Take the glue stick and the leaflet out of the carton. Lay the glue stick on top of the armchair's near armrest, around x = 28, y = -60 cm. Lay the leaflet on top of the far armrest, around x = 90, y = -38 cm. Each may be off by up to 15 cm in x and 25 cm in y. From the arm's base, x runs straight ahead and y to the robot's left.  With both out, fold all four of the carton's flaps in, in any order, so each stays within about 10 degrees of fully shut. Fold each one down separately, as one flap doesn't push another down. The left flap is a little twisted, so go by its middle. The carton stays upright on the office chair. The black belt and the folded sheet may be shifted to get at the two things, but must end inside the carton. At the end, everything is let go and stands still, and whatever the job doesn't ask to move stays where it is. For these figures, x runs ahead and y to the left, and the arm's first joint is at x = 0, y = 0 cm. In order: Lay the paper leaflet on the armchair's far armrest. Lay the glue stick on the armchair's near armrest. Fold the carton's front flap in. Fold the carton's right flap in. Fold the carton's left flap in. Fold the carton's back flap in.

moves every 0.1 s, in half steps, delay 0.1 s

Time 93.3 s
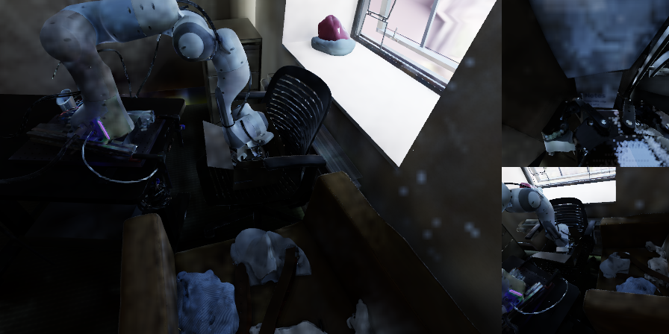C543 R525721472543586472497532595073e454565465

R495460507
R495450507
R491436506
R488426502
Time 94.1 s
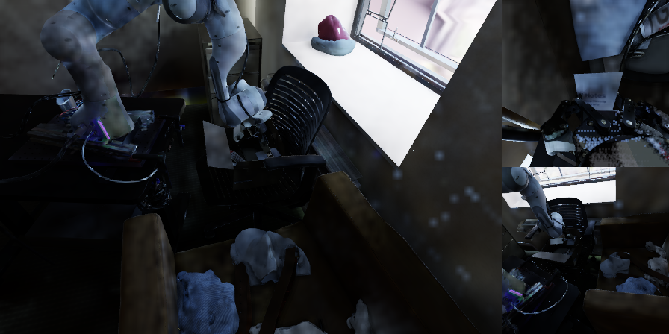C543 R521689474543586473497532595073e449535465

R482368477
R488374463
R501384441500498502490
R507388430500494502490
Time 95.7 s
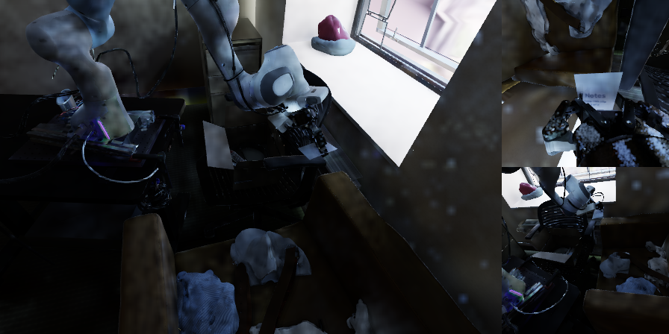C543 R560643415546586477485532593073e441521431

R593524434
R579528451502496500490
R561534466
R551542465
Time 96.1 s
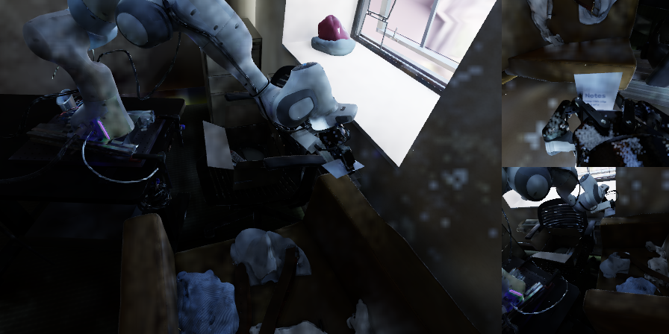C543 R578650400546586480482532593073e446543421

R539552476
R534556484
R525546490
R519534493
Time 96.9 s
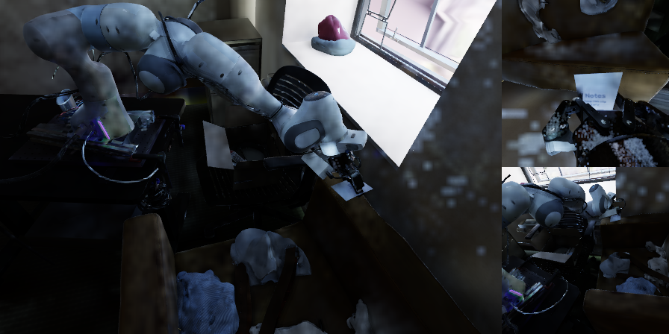C543 R584666395546586480482532593073e449566423

R505496503
R503496504
R503496504
R503496504
R502496502
hold
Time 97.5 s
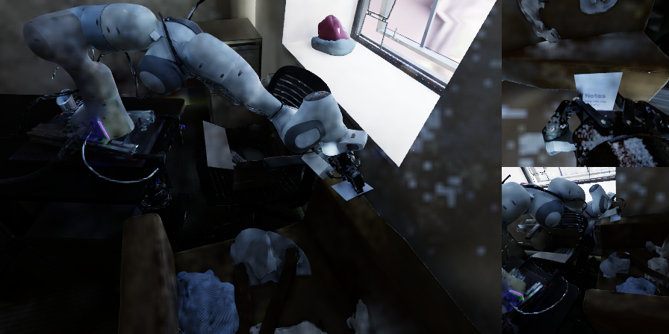C543 R585665396547586480482531593073e449567423

hold
hold
R500500500500500500516
R500500500500500500516
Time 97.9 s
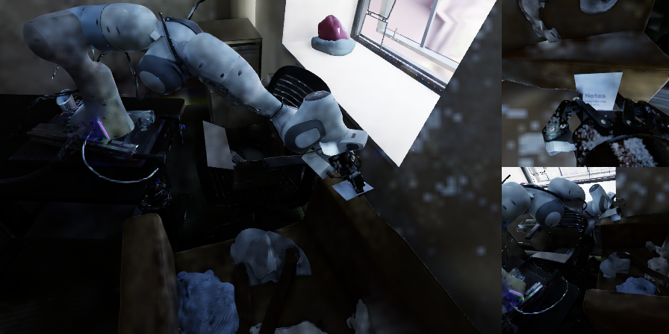C543 R585665396547586480482531593073e449566423

R500500500500500500516
R500500500498500500509
hold
hold
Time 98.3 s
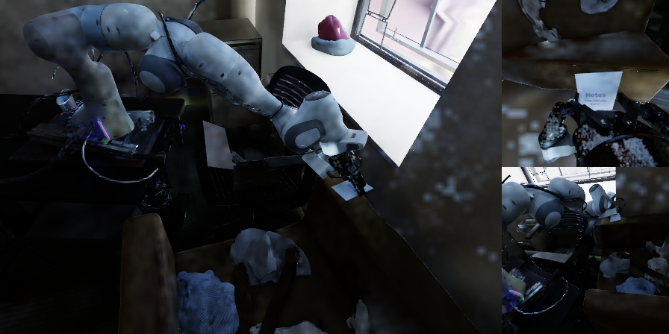C543 R585665396547586479482532593089e449566423

hold
hold
hold
hold
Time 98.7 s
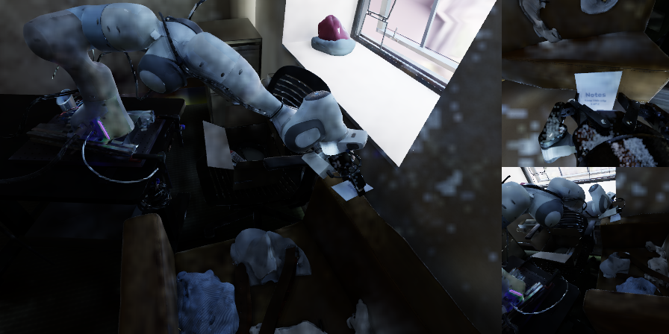C543 R585665396547586479482532593089e449565423

R496490503
R492478503
R482452503
R474436504
R462438516502498502500
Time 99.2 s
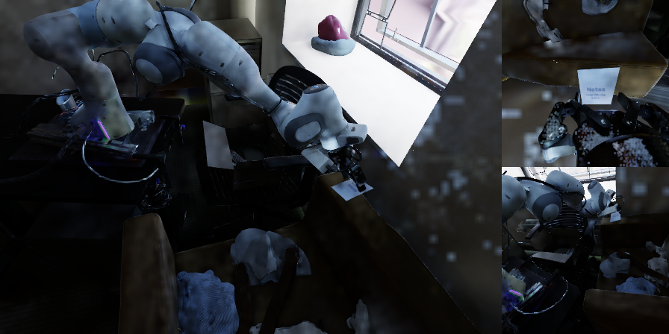C543 R583656396547586479482532593089e448555422

R453450526503494504500
R436468545502486510500
R422474557502480512500
R403474576505476515492
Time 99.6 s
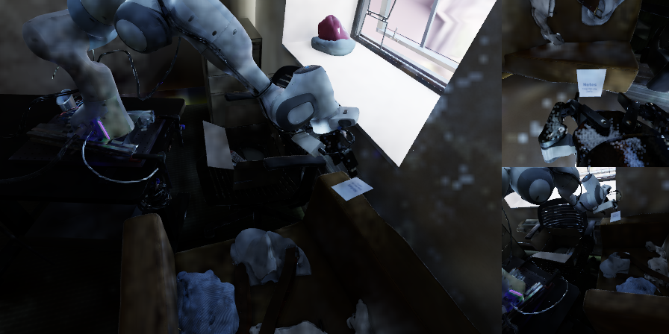C543 R571648404543589484472530591089e443536419

R392474582505472517492
R386474585505472517489
R386474587503472518500
R391476589503472518492
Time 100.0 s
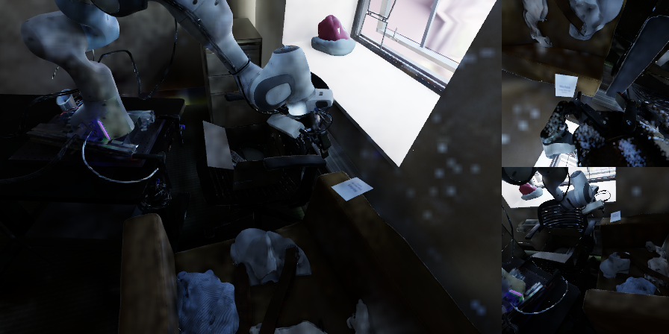C543 R549643422535594493451524584077e434518419

R393478592505472517500
R398484595505472519492
R398490597503470520500
R410496597499460516491
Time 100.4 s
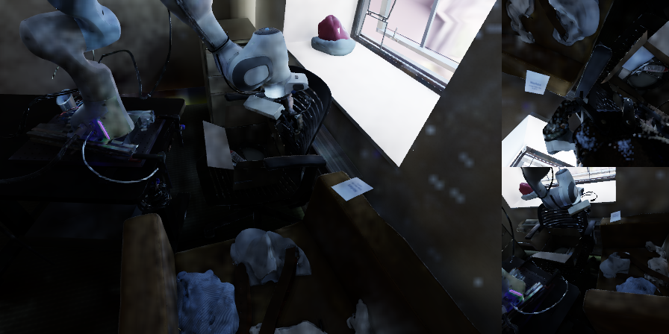C543 R527640442522597502432514572068e425506421

R420498594496450511495
R427506589495444509490
R433510590493440507494
R440514591493440507490
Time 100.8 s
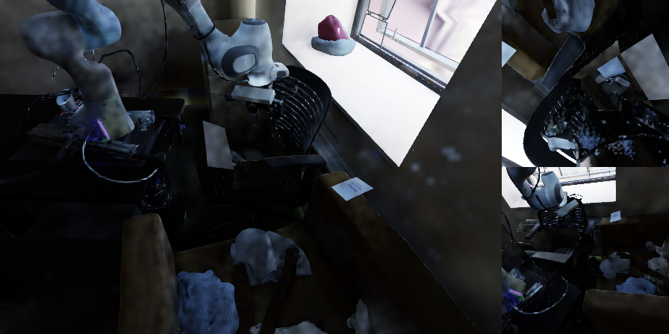C543 R511642461514599505408511537057e423502425

R442516594493440507494
R446522594491440508490
R450526595493440507494
R457530588493440507490
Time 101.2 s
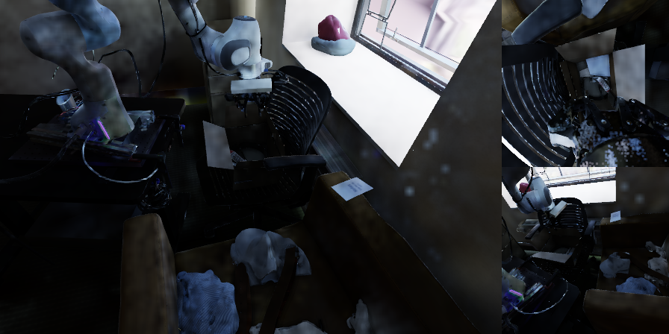C543 R500645479507600504400508498048e425502429

R462532577493440507494
R470534564491444508490
R473536559493446507495
R478548550495466505500
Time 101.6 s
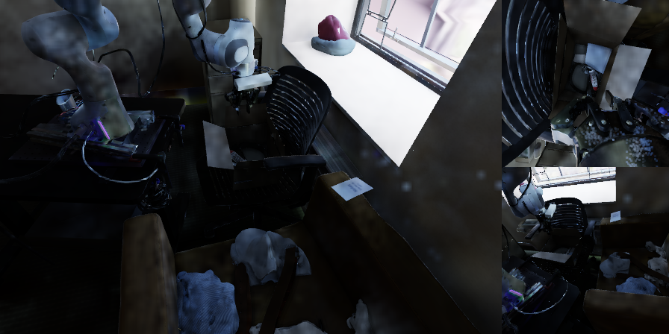C543 R490653496500600499413500451035e433508434

R477562546499484504500
R485574531499488504500
R497574517499488504500
R502592502497488505500
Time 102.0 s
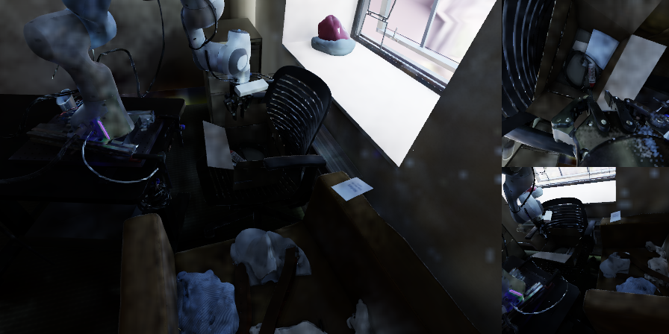C543 R486667502497600497419496442035e442519438

R498610500497486507500
R494624503494490513500
R496620503491496518500
R500602502489500518500
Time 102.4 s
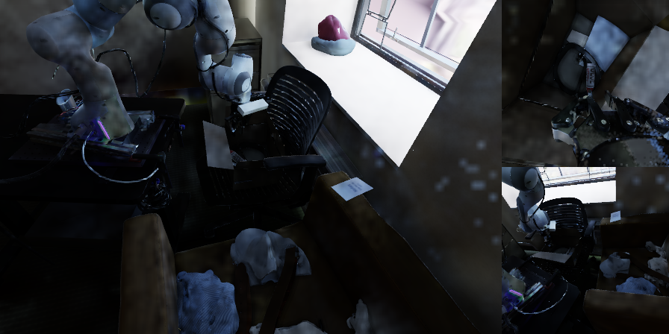C543 R483691501488599492423486437035e450536443

R501588504490500516500
R500574500492498515500
R498570500494498513500
R500552502496500511500
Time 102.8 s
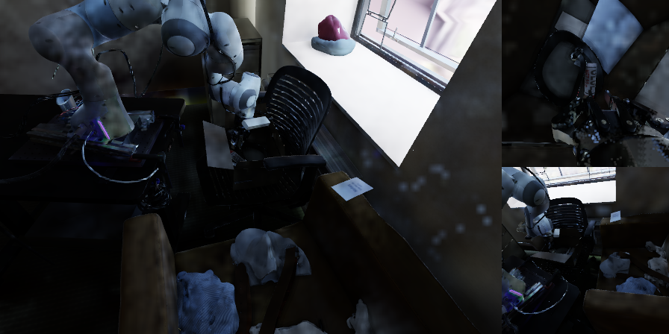C543 R482707501477596486426474438035e454552448

R501538504495500507500
R504514501
R504504501
hold
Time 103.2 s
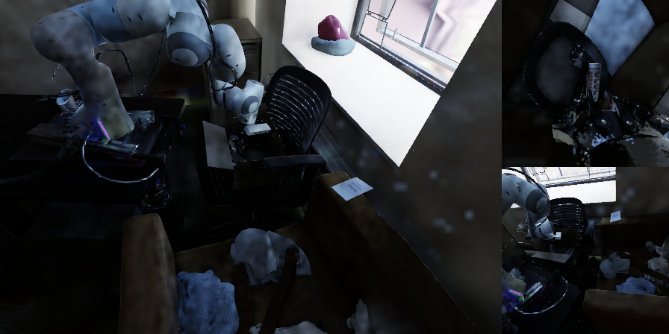C543 R482712501475595484426470439035e455558451

hold
hold
hold
R498506502
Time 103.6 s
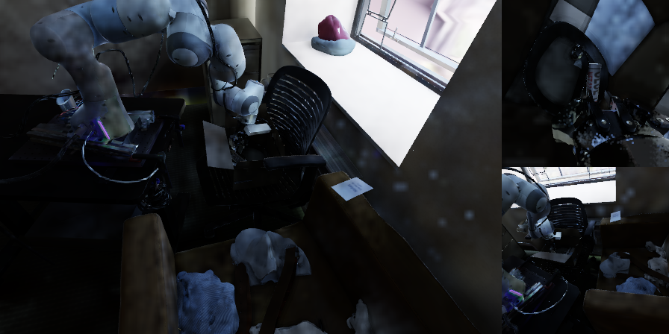C543 R482712501475595484426470439035e455558451

R496510503
R496516503
R500518502
R502512502
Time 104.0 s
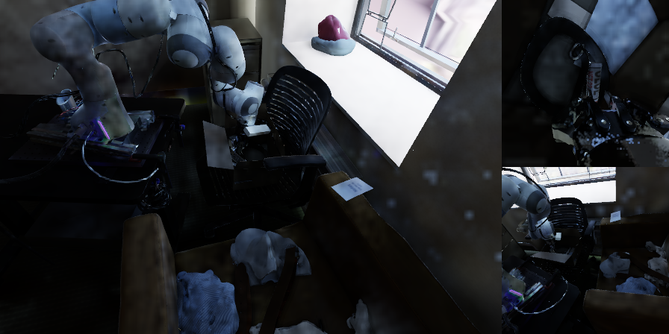C543 R481714502474595484426470439035e455560451

R502512502
R502512500
R502512500
R502514502
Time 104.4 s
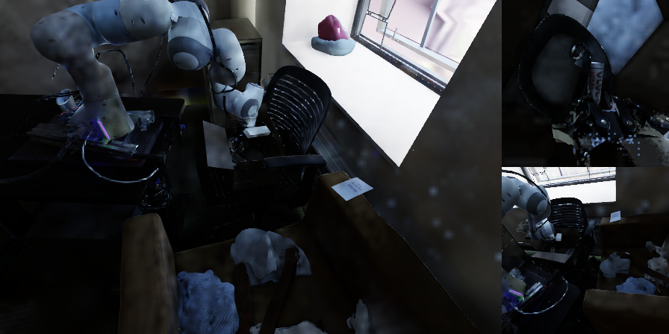C543 R481716502474595484426470439035e455561452

R504512501
R502516500
R502514500
R500512500
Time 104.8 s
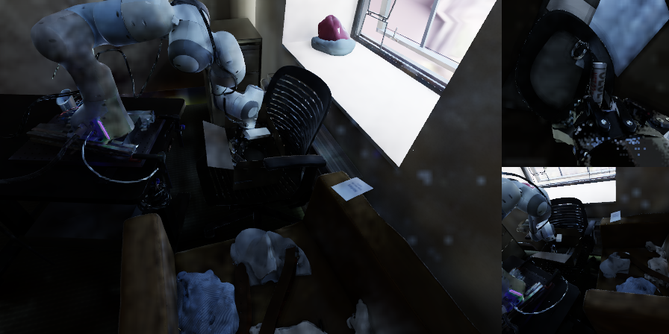C543 R481718502474595484426470439035e455563453

R500512500
R500510500
R502506500
hold
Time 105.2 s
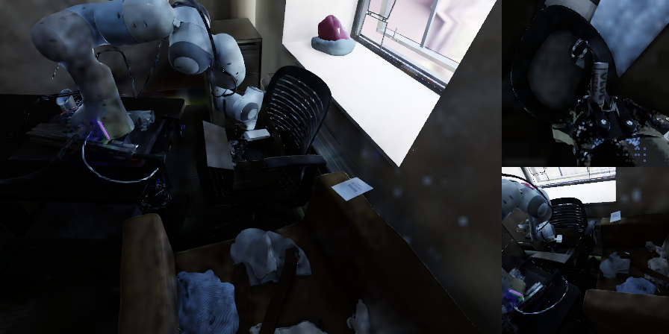C543 R481720502474595484427470439035e455564453

hold
R502502500502498500479
R502502500502498500479
R502502500502500500480
